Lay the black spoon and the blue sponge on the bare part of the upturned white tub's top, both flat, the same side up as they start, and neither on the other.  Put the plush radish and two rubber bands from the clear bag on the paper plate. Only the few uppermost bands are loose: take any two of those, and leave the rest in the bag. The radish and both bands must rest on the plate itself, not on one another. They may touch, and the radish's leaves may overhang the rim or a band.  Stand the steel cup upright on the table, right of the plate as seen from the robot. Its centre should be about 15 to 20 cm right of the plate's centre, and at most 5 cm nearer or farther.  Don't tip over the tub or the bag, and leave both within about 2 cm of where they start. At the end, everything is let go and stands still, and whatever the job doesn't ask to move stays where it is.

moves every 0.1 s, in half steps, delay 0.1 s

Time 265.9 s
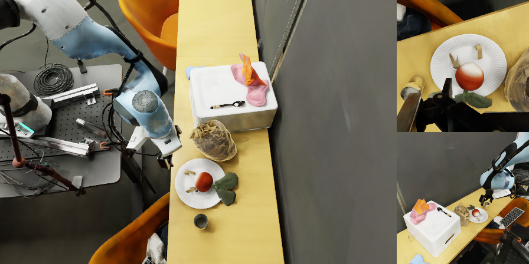C563 R474740353515599495528500596089e386603399

R504502499
R504502499
R504502499
R504502499
R504504499
R501504499
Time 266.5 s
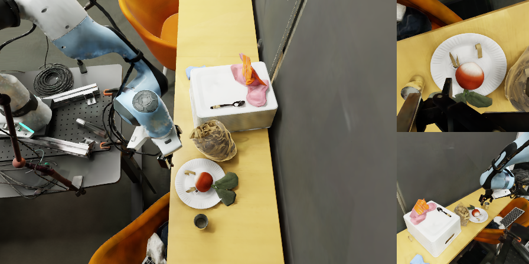C563 R474740353515599495528500596089e386603399

R501504499
hold
hold
hold
R504500510e500500500
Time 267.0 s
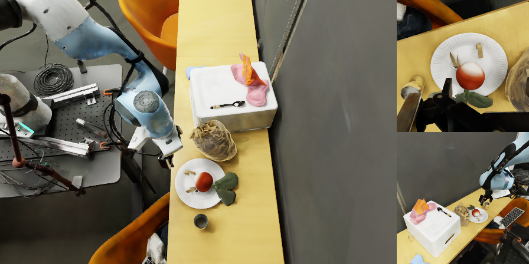C563 R475740353515599495528501596089e386604400

R517502537501496501500e503502506
R535506581503492503500e507508516
R552510634503486506500e511514528
R564516685503482508500e516520541
R567520728503478511500e518526549
R562520757501476510500e520532557
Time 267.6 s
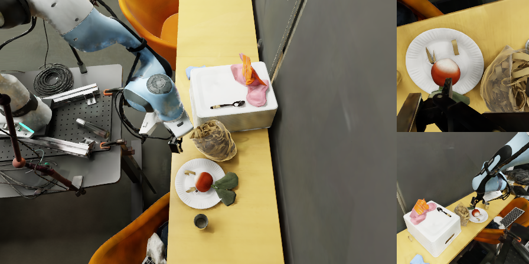C563 R484741377513599496519501598089e388606405

R553520779499474510500e520536562
R537516791497476508500e517538565
R520510701499484507500e514530545
R510506702497486506500e511530545
R499502714494484503500e510532547
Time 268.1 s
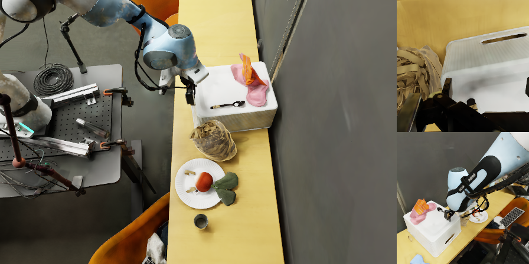C563 R491744427511599496504503600089e389611417

R488496753493482501500e506536557
R471490776494484497500e501538566
R462486767494486494500e499538566
R458482738496490493500e496536561
R461480701497492492500e497534551
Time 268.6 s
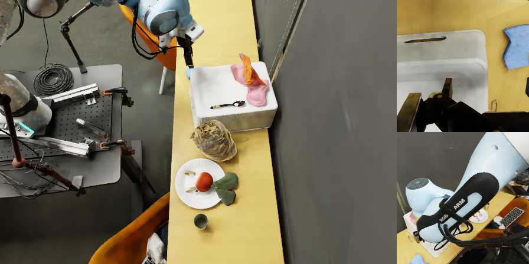C563 R485741478516599495493507600089e389616427

R466480661497496492500e499530541
R473482620499498493500e499524530
R482488578e501518518
R492494540e503514508
R497496514
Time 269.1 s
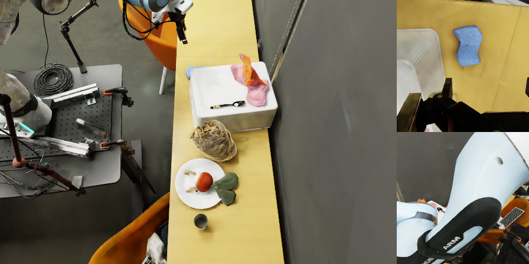C563 R480739501522597495491507599089e388620434

R499498504
R497498503
R494498503
R493498501
R494496503
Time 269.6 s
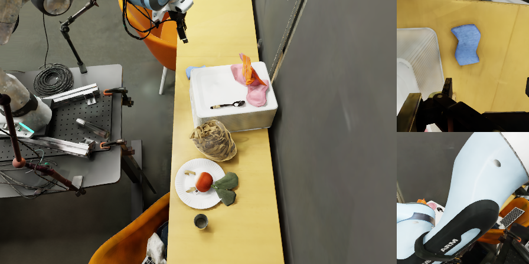C563 R480739501521598495492507599089e388621435

R494498503
hold
hold
hold
hold
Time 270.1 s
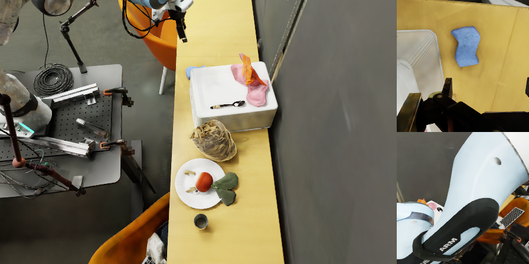C563 R480738502520598494492508599089e389621435

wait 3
R507524496
R513550493
R520576489
R527590490
R533596493
R538594496503498494500
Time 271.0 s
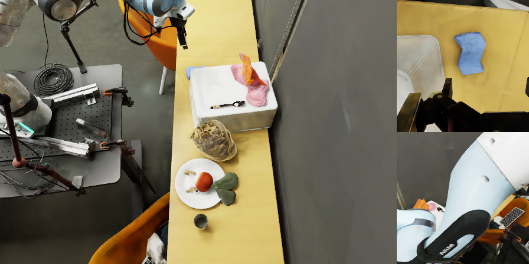C563 R480750499518598493492509599089e392628435

R541592496503496494500
R541590496503496494500
R541590496504496493500
R542590497504496493500
R542592497504496493500
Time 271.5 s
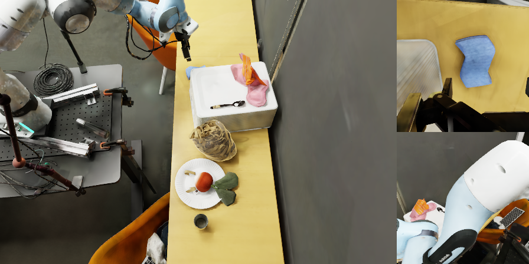C563 R484767496518598493492509599089e396641436

R542592497504496493500
R542590500504496493500
R541588501504496493500
R540578506503496492500
R538570510503496492500
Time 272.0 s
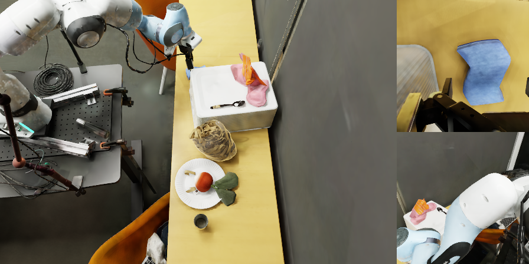C563 R488784493517598493493509599089e399656437

R537564511503494492500
R534562511501494493500
R528544511503496494500
R523526511501496496500
R517510508
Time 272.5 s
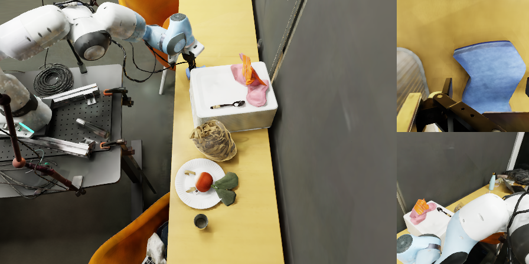C563 R491795493519598494492508599089e399668437

R513500510
R508496508
R504498507
R501500507500498500460
R497502506500498500460
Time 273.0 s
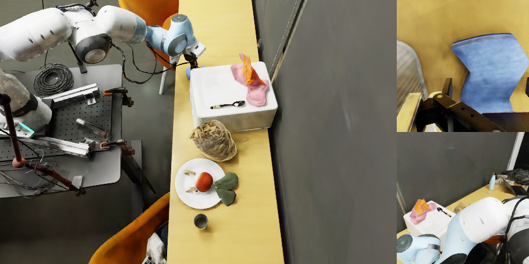C563 R493794494520598495491507599087e399671437

R497502503499500499460
R499500501499500499460
R500500500499500499460
R500500497500500500460
R500500497500500500460
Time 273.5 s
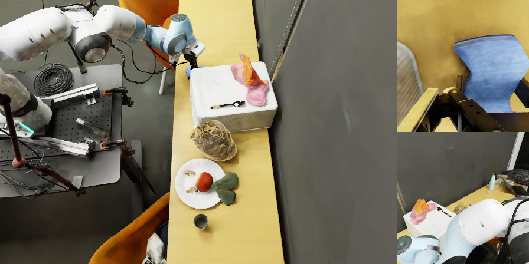C563 R493794495520598494490508599065e398671438

R500500497501500499460
hold
hold
hold
hold
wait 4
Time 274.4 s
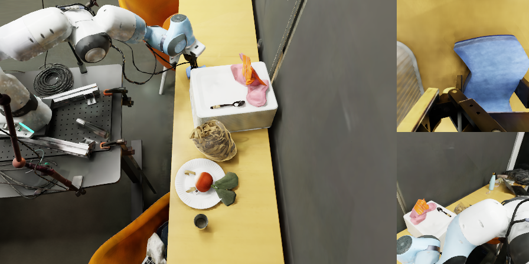C563 R493795495521598494490508599065e398671438

hold
hold
R499496499
hold
hold
